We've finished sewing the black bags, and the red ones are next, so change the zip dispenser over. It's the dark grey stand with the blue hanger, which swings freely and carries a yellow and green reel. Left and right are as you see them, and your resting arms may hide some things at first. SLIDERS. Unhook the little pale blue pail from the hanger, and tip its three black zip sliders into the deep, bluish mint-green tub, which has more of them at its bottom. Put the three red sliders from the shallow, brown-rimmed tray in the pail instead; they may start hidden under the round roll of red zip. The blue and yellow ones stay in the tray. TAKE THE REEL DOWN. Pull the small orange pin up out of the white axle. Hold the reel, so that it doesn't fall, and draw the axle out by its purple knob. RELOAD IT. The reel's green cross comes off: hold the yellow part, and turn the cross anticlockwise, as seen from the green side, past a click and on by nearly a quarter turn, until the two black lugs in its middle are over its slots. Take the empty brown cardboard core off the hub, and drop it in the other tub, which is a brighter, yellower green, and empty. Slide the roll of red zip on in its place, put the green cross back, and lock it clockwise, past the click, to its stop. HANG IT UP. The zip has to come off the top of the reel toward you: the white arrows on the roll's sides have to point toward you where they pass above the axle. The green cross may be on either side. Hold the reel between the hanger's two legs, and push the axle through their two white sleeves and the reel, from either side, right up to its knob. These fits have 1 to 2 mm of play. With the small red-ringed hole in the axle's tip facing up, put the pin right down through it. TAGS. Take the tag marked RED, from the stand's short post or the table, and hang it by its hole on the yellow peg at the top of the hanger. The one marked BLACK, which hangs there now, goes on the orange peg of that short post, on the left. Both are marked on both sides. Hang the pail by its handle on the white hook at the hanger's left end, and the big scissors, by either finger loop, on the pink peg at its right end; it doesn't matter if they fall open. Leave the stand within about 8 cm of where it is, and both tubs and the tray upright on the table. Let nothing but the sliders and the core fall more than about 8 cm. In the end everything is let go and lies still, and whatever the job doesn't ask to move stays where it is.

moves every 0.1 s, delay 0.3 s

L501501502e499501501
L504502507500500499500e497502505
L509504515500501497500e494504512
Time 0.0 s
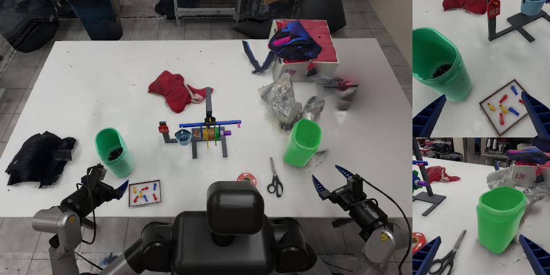C560 R615731346465528589593498537102e613752242 L409736344530560574592503461102e399734244

L514506522500502496500e491505518
L519508527500503495500e489506523
L525508532500504495500e488506528
L531508535500504495500e487505533
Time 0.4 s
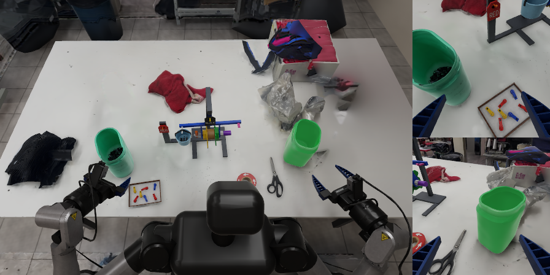C560 R615731346465528589593498537102e613752242 L411738348531560574592500461102e398735247

L537507536500505496500e488503536
L541507536500505496500e489500538
L545506535500505497500e490496540
L547505532500505499500e492492540
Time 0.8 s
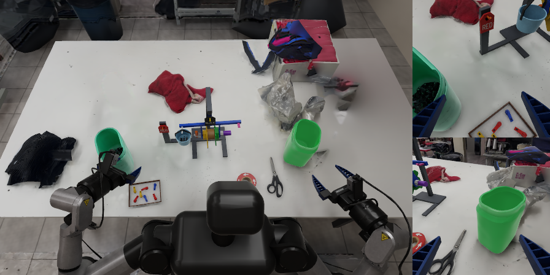C560 R615731346465528589593498537102e613752242 L421741362539557572590493457102e393737258

L548503528500506500500e494489540
L547503524501506501500e496486538
L545502521502504501500e498483534
L542502517502504502500e499481531
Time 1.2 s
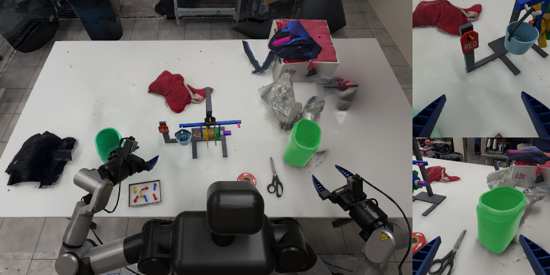C560 R615731346465528589593498537102e613752242 L438743376545556570587490452102e389735273

L537503513502504503500e501479527
L532502510502503503500e502478523
L527502507502502503500e503478519
L522502505502502503500e503480515
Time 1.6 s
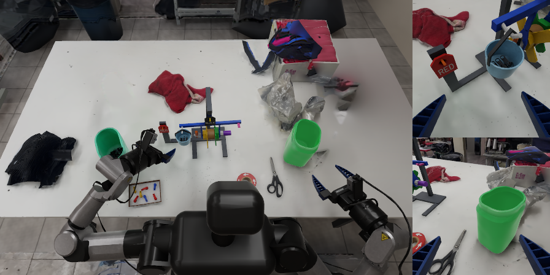C560 R615731346465528589593498537102e613752242 L455745385548555568585492447102e388728286

L517502504502501503500e503482511
L512501503502501503500e503484508
L509500502502501502500e502486504
L506500501e502490502
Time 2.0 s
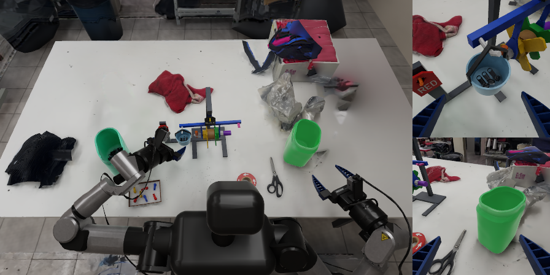C560 R615731346465528589593498537102e613752242 L465746388547555569584496445102e388720293

L504500500e501494501
Le500498501
hold
hold
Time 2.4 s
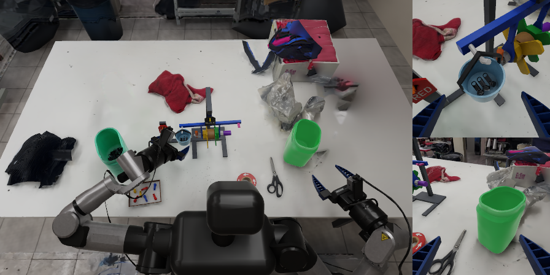C560 R615731346465528589593498537102e613752242 L468746389547555569583499445102e389715295

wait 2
L502504504
L505507509
L504505508
L505504508
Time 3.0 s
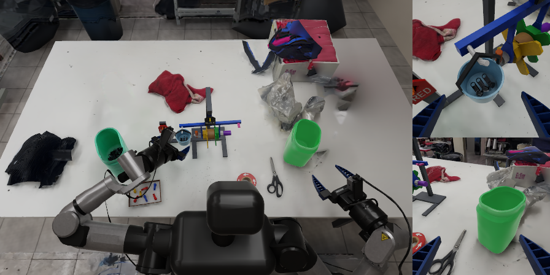C560 R615731346465528589593498537102e613752242 L469746389547555569583499445102e389715296

L505506510501500500500
L507507511
L507507510
L507507510
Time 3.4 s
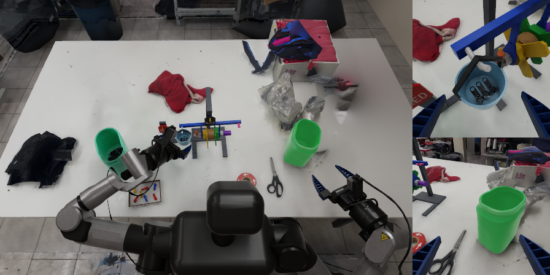C560 R615731346465528589593498537102e613752242 L470749393546555570583500445102e390718300

L506507511500501500500
L504505508
L501502504500500500460
L500500501500500500460
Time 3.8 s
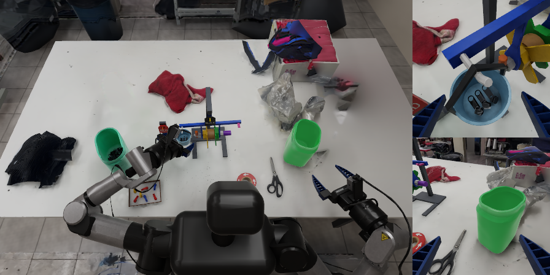C560 R615731346465528589593498537102e613752242 L473752397547555570583500444102e391724306

L499500501500500500461
L499500501500500500480
L499500501500500500486
L500500500500500500486
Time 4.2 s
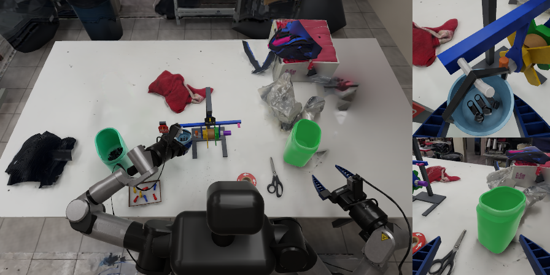C560 R615731346465528589593498537102e613752242 L474753398547555569583500444067e392726308

L500500500500500500486
L499496500
L499493500
L498486499
L498483498
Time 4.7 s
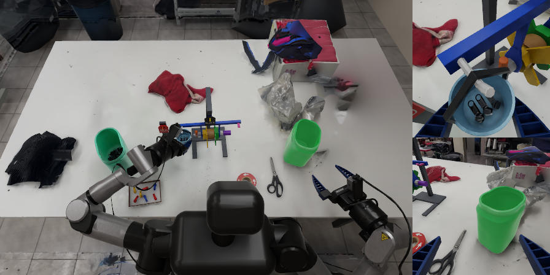C560 R615731346465528589593498537102e613752242 L474753398547555569583500443064e392726308

L498486493
L499492488
L500497485
L500499489
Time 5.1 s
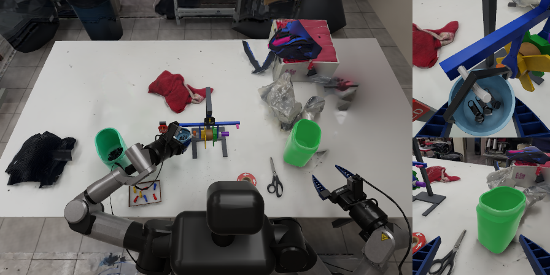C560 R615731346465528589593498537102e613752242 L473748397547555569583500444064e392723307

L492491486
L484483481
L481483485
L483488489
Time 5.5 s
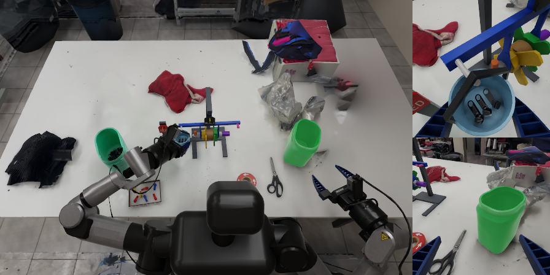C560 R615731346465528589593498537102e613752242 L472746392548554569583500444064e390719302

L491492495
L498496499
hold
hold
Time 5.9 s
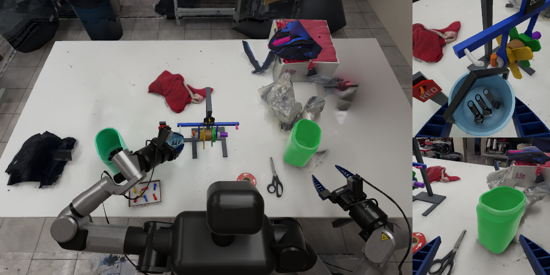C560 R615731346465528589593498537102e613752242 L466740387547555569582501443064e389715293

hold
hold
hold
hold
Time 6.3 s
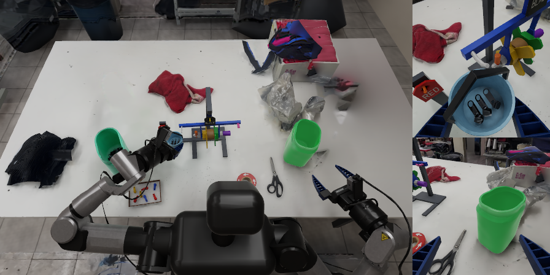C560 R615731346465528589593498537102e613752242 L466739387547554569583500444064e388716293

hold
hold
hold
hold
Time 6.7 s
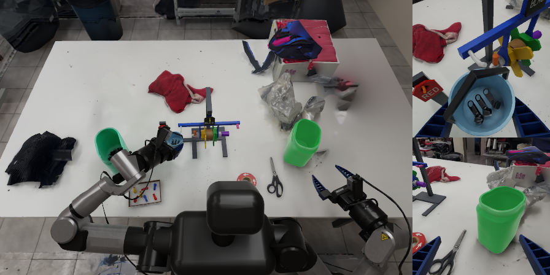C560 R615731346465528589593498537102e613752242 L466739387547555569583500444064e388716293

hold
hold
hold
hold
